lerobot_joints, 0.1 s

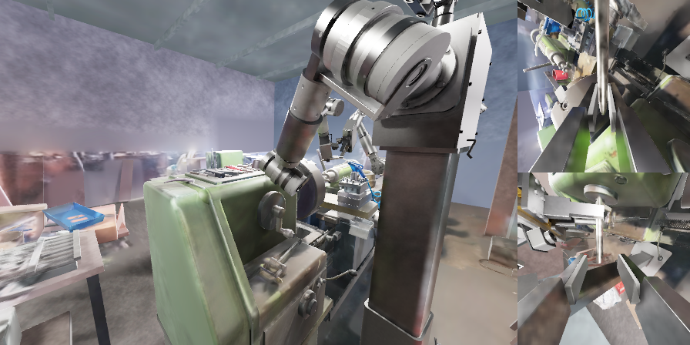R joints 139 -84 -81 -99 76 136 35, 345 -182 100, -12 73 -67, 26 -63 -73, 31. L joints -129 -104 163 -111 -24 90 49, 379 -113 69, 22 -62 -75, -53 57 -62, 10. Camera -157 711 170, 79 -59 -18, -60 -80 0
{"right_j1.pos": 138.6, "right_j2.pos": -83.6, "right_j3.pos": -81.4, "right_j4.pos": -98.5, "right_j5.pos": 75.9, "right_j6.pos": 136.0, "right_j7.pos": 34.8, "right_grip.pos": 39, "left_j1.pos": -128.9, "left_j2.pos": -104.4, "left_j3.pos": 163.0, "left_j4.pos": -110.7, "left_j5.pos": -24.3, "left_j6.pos": 90.5, "left_j7.pos": 48.9, "left_grip.pos": 12}

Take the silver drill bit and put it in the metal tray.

{"right_j1.pos": 138.6, "right_j2.pos": -83.3, "right_j3.pos": -81.6, "right_j4.pos": -98.6, "right_j5.pos": 75.7, "right_j6.pos": 136.2, "right_j7.pos": 34.7, "right_grip.pos": 38, "left_j1.pos": -128.5, "left_j2.pos": -104.4, "left_j3.pos": 163.1, "left_j4.pos": -110.7, "left_j5.pos": -24.2, "left_j6.pos": 90.1, "left_j7.pos": 49.4, "left_grip.pos": 0}
